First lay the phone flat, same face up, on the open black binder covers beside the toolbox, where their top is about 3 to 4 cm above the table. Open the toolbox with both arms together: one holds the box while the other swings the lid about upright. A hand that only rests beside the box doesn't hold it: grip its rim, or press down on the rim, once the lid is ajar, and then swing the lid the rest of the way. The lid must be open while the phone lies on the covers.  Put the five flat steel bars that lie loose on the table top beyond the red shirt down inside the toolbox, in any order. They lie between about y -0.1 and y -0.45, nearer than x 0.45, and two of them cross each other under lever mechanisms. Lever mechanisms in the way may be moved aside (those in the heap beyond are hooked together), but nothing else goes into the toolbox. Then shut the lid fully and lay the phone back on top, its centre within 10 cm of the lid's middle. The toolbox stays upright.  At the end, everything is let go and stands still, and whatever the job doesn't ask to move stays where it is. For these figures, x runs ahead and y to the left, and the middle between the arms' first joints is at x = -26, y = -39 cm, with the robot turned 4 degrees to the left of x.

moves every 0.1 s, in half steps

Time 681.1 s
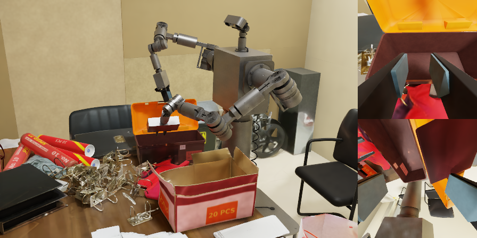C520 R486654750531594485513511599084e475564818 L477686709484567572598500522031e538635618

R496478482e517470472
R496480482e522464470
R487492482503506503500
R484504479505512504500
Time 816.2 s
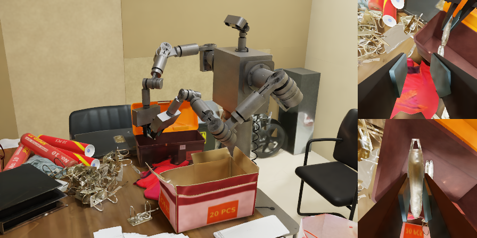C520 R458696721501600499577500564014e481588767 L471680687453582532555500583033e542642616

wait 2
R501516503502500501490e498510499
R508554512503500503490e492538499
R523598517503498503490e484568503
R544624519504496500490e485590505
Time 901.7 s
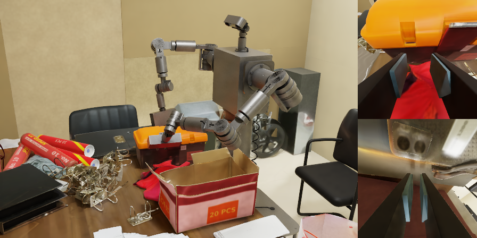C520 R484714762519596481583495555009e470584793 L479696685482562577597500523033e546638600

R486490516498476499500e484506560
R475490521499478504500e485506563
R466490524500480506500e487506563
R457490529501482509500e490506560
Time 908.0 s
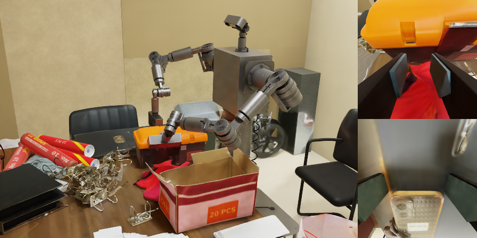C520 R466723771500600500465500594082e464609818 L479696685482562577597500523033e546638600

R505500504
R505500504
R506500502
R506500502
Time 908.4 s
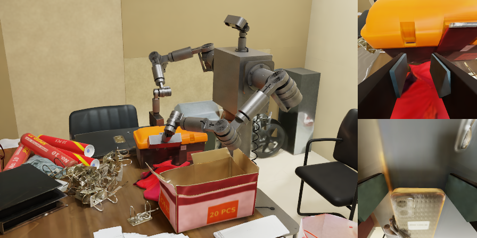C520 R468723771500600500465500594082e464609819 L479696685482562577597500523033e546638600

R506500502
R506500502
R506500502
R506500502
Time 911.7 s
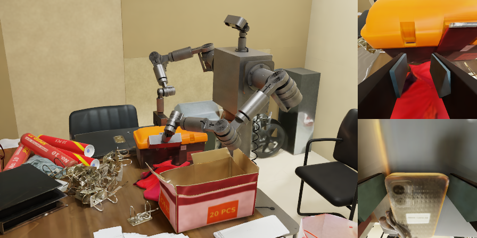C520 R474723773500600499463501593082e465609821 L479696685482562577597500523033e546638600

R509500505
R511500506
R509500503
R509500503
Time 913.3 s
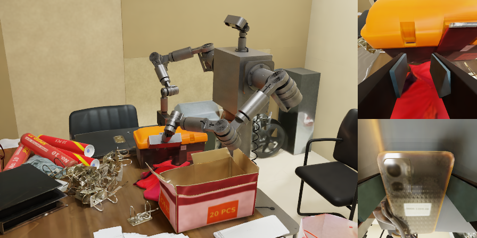C520 R479723775500600499463501593082e465610823 L479696685482562577597500523033e546638600

R504500501
R506500502
R505500504
Re500492496
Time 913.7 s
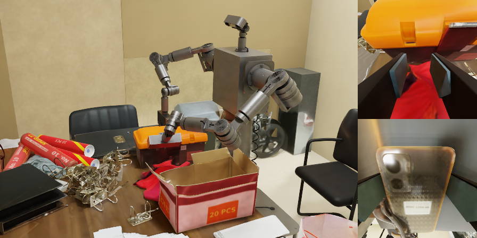C520 R480723776501600499463501593082e465610823 L479696685482562577597500523033e546638600

Re498492493
hold
hold
hold
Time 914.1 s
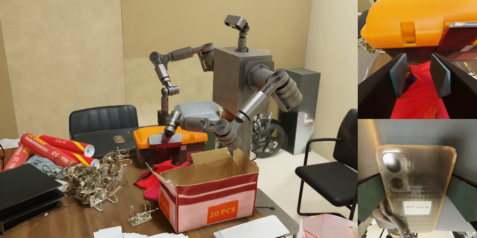C520 R480723777500600499463501593082e465610823 L479696685482562577597500523033e546638600

R501500498500498500460
R500500500500498500460
R500500500500500500460
R500500500500500500460
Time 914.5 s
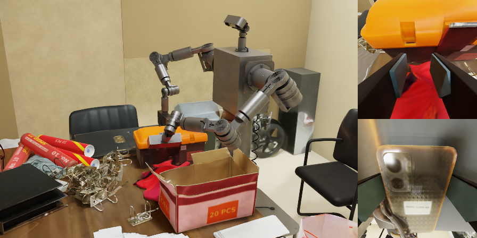C520 R480723776500600499463501593081e465610823 L479696685482562577597500523033e546638600

R500500500500500500460
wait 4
R496496499e500494500
R485482499e499480497
R472464500504500501490e500462496
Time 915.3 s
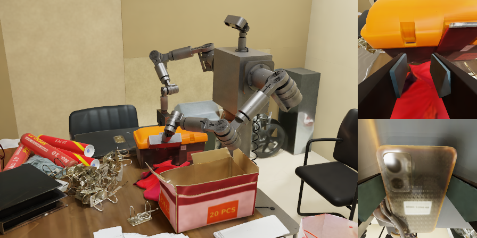C520 R478721777501600501463500593081e465606822 L479696685482562577597500523033e546638600

R462448499505502504490e501446492
R457432495e503430491
R457420495503502503490e507418492
R460410494e514414492
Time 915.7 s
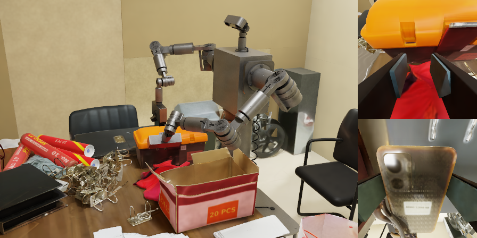C520 R471709777499600503464497593081e465594821 L479696685482562577597500523033e546638600

R469404491502504501490e519412494
R477400487e525410496
R487406484496502500490e530416500
R495410485494502500490e533420504
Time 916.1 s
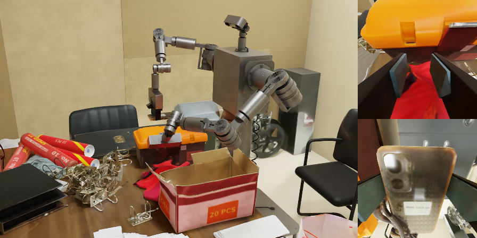C520 R467686774500600503467497594081e471573820 L479696685482562577597500523033e546638600

R497418484496502500490e533430502
R501432485496502500490e530444500
R504450489e525458503
R502472494498500499490e515476501
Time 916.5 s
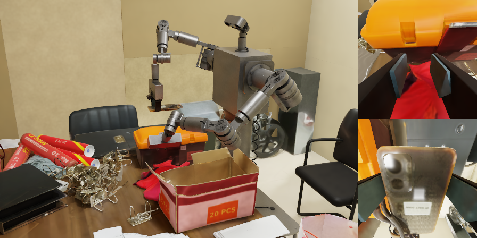C520 R468673772501600500468500595081e476563821 L479696685482562577597500523033e546638600

R501488498e506490502
hold
hold
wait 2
R496504492e498500489
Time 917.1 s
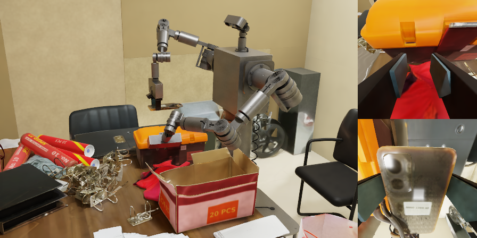C520 R468672771501600500467501595081e477562821 L479696685482562577597500523033e546638600

R492512469502502501490e495504456
R489520438506502502490e493510416
R492528407506502500490e497518382
R503534384504502501490e508526364
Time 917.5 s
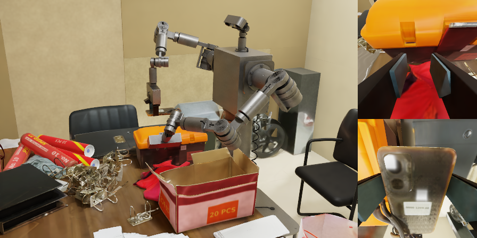C520 R465677756500600503470497595081e477564801 L479696685482562577597500523033e546638600

R517536361e521532356
R535534359498500499490e533534365
R548530364494500498490e540532381
R547522390494500498490e537526411
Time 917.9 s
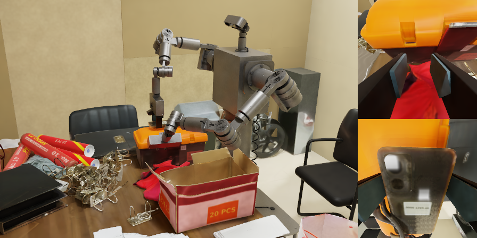C520 R471683730500600501471499596081e482570776 L479696685482562577597500523033e546638600

R533512433e526518448
R514504475e511506481
R504500495
hold
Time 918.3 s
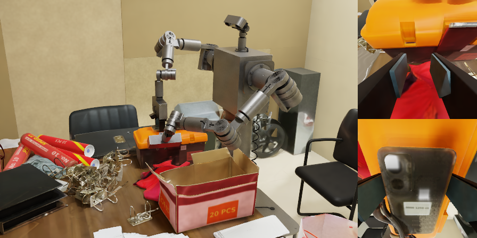C520 R476685721501600500471500596081e486573769 L479696685482562577597500523033e546638600

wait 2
R500502500
R500504500
R500504500
R500502500499500502514
hold
Re493504506
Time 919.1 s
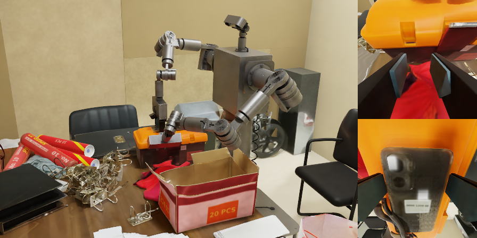C520 R475685721500600500471500596084e486573769 L479696685482562577597500523033e546638600

Re493506506
hold
hold
hold
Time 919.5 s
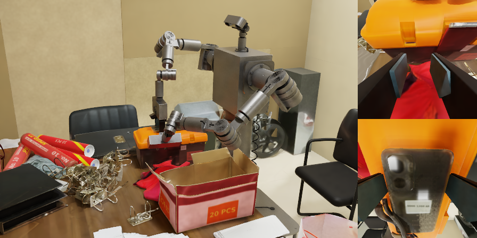C520 R476685721500600500471500596084e486572769 L479696685482562577597500523033e546638600

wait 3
R500476500e507482505
R507420498498498499500e531438507
R517382494496498499500e556408510
R515402493e552426509
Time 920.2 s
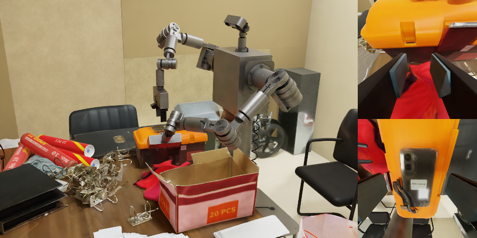C520 R478669721501600498470502596084e491561771 L479696685482562577597500523033e546638600

R506456496e525468503
R501490498
hold
hold
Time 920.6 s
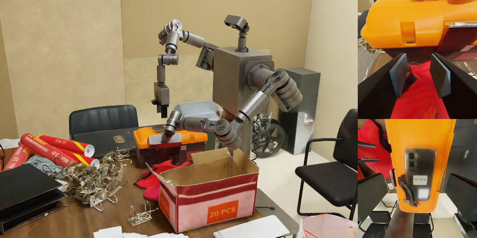C520 R479665721501600498470502595084e494558771 L479696685482562577597500523033e546638600

hold
hold
hold
hold
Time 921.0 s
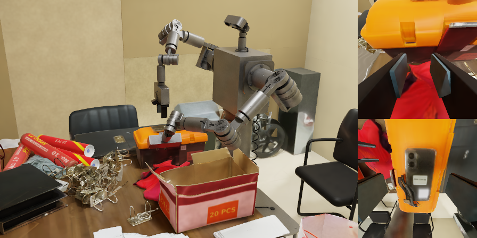C520 R479665721501600498470502595084e494558771 L479696685482562577597500523033e546638600

hold
hold
hold
hold
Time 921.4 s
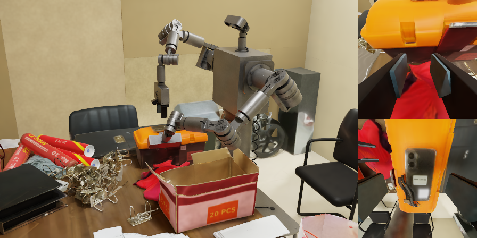C520 R479665721501600498470502595084e494558771 L479696685482562577597500523033e546638600

hold
hold
hold
hold
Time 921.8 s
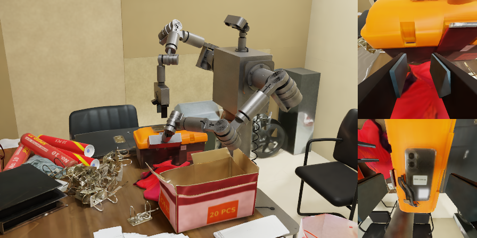C520 R479665721501600498470502595084e494558771 L479696685482562577597500523033e546638600

done
